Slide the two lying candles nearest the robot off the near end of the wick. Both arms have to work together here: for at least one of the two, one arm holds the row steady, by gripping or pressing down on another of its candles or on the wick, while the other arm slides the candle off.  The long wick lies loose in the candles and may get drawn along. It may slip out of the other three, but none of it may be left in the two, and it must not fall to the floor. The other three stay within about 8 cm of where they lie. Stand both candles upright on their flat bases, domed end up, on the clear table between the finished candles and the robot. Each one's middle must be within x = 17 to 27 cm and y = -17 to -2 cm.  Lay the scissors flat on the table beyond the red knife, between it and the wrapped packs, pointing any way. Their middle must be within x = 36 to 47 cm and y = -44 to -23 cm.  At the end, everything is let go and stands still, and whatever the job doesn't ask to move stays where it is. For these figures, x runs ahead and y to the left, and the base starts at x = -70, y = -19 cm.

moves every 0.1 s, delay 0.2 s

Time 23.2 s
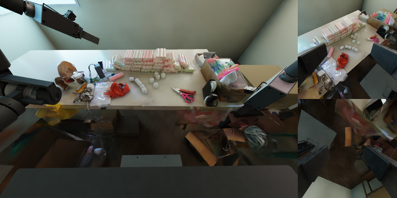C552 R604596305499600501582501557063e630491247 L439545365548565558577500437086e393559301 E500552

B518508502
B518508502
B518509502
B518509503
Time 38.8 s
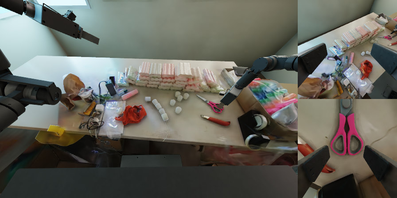C552 R622644349500600500574500567062e638531294 L437546372548565558577500437086e391559308 E500552

R500486500
R500486500
R500488500
R500489500
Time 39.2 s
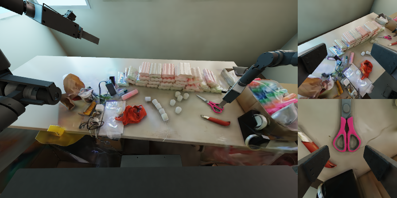C552 R622638349500600500574500567062e638528293 L437546372548565558577500437086e391559308 E500552

R500492500
R500495501
R501498500
hold
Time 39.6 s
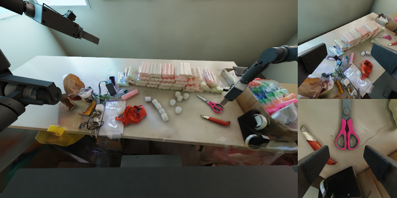C552 R622634349500600500574500567062e638526292 L437546372548565558577500437086e391559308 E500552

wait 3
L506509503500502501500e502504500
L524535512498508504500e506516501
L545570519496515506500e511531500
L561601517495520507500e516544497
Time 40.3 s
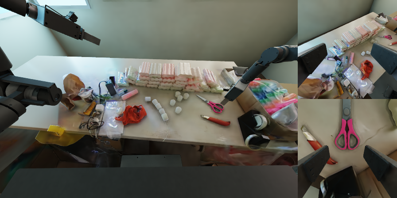C552 R622634349500600500574500567062e639526292 L439549373548566557576501435086e392562307 E500552

L570624508494523506500e520552493
L573637494494524505500e522554488
L568634479495523503500e521551483
L558620469497520502500e519545481
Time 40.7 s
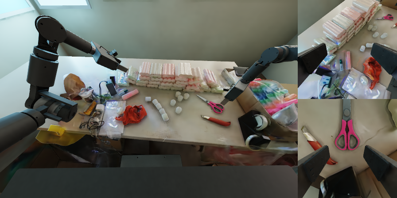C552 R622634349500600500574500567062e639526292 L464594379556574536552503415086e398579306 E500552

L544594468498514501500e515536483
L527556477499508500500e509521488
L510521490500503500500e503508495
L502504498
